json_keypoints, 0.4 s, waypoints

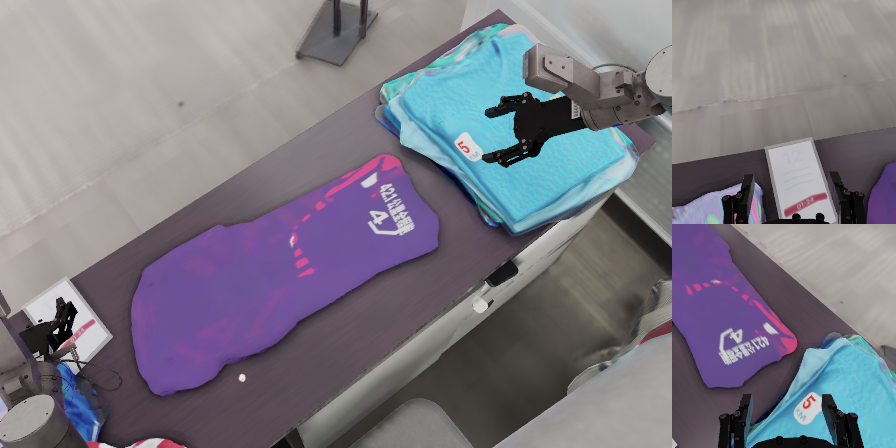R 389 -431 175, 56 45 -69, 71 -70 12, 65. L 573 234 114, 81 -10 -58, -14 -99 -2, 70. Camera 125 59 943, 34 -26 -90, -61 -79 0
{"right": {"points": [322.0, -485.3, 258.0, 359.2, -401.2, 169.8, 419.4, -460.6, 179.8]}, "left": {"points": [476.6, 246.4, 183.6, 567.1, 189.2, 113.0, 579.8, 278.5, 114.7]}}

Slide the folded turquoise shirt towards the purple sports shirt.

{"right": {"points": [285.2, -587.0, 201.2, 278.8, -513.2, 97.9, 358.1, -537.8, 109.5]}}
